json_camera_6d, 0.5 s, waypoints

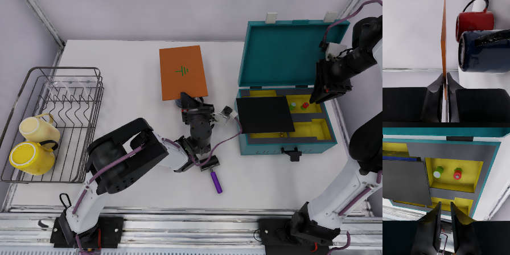R 379 -88 672, -21 27 94, 98 6 20, 15. L -20 -105 723, -7 -91 42, 2 42 91, 4. Camera 728, 0 -43 -90
{"right": {"position": [0.379, -0.088, 0.672], "rotation": [0.002, -0.960, 0.281, 0.978, 0.061, 0.201], "gripper": 0.015}, "left": {"position": [-0.020, -0.105, 0.723], "rotation": [0.997, -0.075, 0.013, 0.019, 0.416, 0.909], "gripper": 0.004}}

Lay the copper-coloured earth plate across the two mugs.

{"right": {"position": [0.379, -0.088, 0.672], "rotation": [0.002, -0.960, 0.281, 0.978, 0.061, 0.201], "gripper": 0.016}, "left": {"position": [-0.020, -0.100, 0.730], "rotation": [0.997, -0.074, 0.014, 0.017, 0.412, 0.911], "gripper": 0.000}}
